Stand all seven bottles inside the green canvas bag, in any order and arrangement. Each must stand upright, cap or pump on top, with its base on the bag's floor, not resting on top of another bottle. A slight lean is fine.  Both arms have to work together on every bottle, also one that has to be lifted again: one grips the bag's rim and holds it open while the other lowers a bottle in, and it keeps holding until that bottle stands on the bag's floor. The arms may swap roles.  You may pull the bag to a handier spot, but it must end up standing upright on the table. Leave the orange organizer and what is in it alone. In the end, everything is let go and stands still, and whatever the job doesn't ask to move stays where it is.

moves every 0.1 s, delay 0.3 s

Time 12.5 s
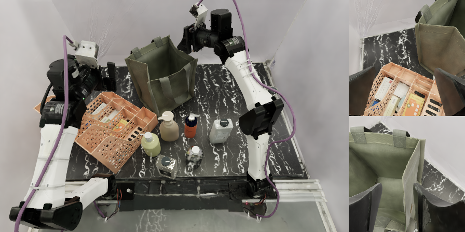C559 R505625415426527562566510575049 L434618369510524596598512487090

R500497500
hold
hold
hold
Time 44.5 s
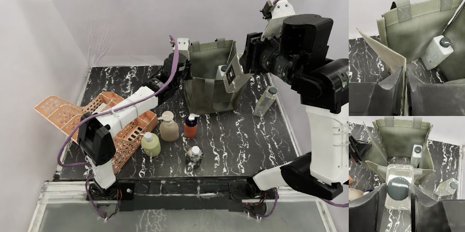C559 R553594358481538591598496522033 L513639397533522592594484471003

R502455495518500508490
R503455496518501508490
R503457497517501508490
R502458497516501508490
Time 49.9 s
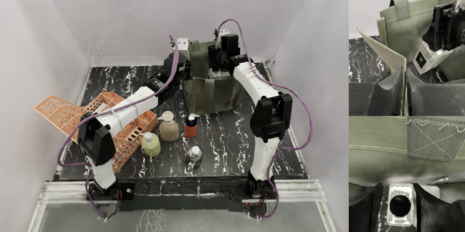C559 R546661427483553583598500521045 L513639397532522592594484471003

R503495483490500498500
R503473483494500498500
R504456482497500499500
R507447468500501499500
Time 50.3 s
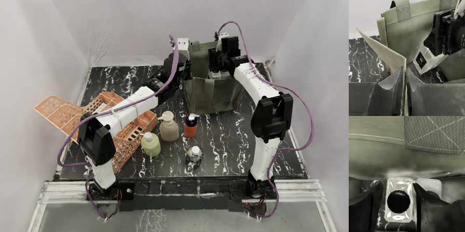C559 R547665424482558580598500522045 L513639397532522592594484471003

R510443453501502500500
R512443438501502500500
R512448431500503500500
R512462428497503499508
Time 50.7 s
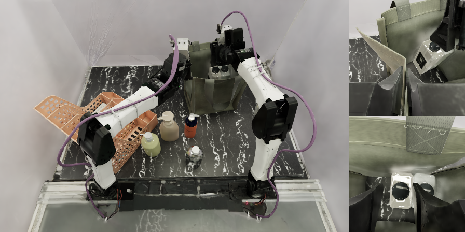C559 R547652420482557580598500522045 L513639397532522592594484471003

R513476428494504499508
R522494430491506498514
R531504431489508498509
R551516446488512498507
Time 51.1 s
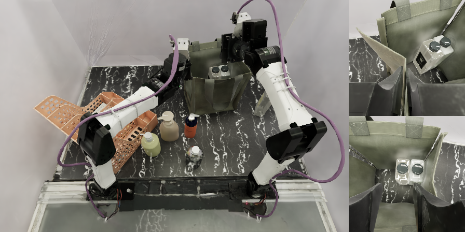C559 R552627401481547586598500522050 L513639397532522592594484471003

R567524461488516499500
R577538478487519499500
R575549488486518500500
R566558496487516500500
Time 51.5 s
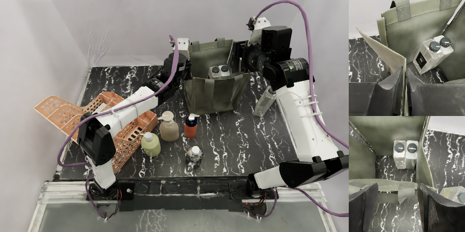C559 R562621381486547587599500516061 L513639397532522592594484471003

R562558503490516500500
R555555511493516500500
R551550518496517500500
R542540522498515500500
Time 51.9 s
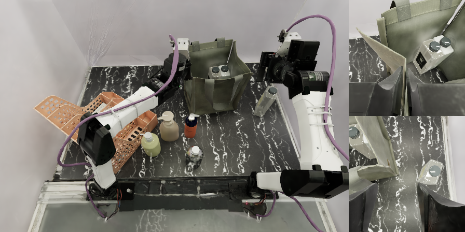C559 R588633376506556583600500493061 L513639397532522592594484471003

R536538525498514501500
R527532521497512501500
R521526516497511501500
R514519510497509501500
